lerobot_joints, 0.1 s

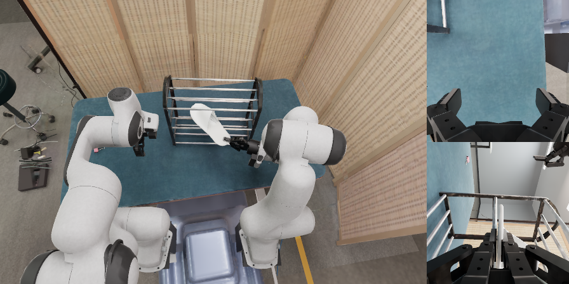R joints 1 16 -18 -153 93 85 55, 404 -108 184, 31 95 1, -3 0 100, 5. L joints 0 -41 -1 -154 1 112 45, 323 252 308, -2 1 -100, -100 0 2, 85. Camera -131 -6 1204, 46 -3 -89, -3 -100 2
{"right_j1.pos": 1.2, "right_j2.pos": 16.3, "right_j3.pos": -17.8, "right_j4.pos": -153.0, "right_j5.pos": 93.5, "right_j6.pos": 85.2, "right_j7.pos": 55.1, "right_grip.pos": 6, "left_j1.pos": 0.5, "left_j2.pos": -41.3, "left_j3.pos": -0.7, "left_j4.pos": -154.2, "left_j5.pos": 0.5, "left_j6.pos": 111.8, "left_j7.pos": 45.0, "left_grip.pos": 100}

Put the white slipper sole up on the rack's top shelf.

{"right_j1.pos": 1.2, "right_j2.pos": 14.9, "right_j3.pos": -17.9, "right_j4.pos": -153.7, "right_j5.pos": 93.2, "right_j6.pos": 85.5, "right_j7.pos": 55.7, "right_grip.pos": 0, "left_j1.pos": 0.5, "left_j2.pos": -41.3, "left_j3.pos": -0.7, "left_j4.pos": -154.2, "left_j5.pos": 0.5, "left_j6.pos": 111.8, "left_j7.pos": 45.0, "left_grip.pos": 100}
